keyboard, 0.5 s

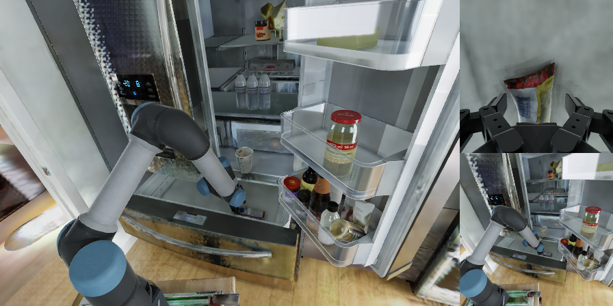R -23 873 819, 26 96 -9, 34 0 94, 76. Camera 968, -5 54 84, 100 9 0

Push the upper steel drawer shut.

> a1 r43 s4 x1
